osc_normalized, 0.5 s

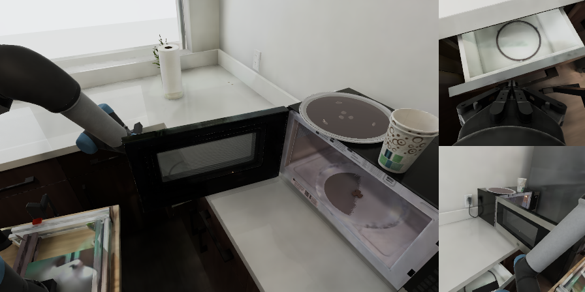R 307 587 -58, 40 -5 -92, -13 -99 0, 1. Camera 386 -333 705, 22 75 -62, 96 -29 0

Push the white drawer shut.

[0.459, 0.092, -0.028, -0.046, -0.334, 0.005, 1.00]
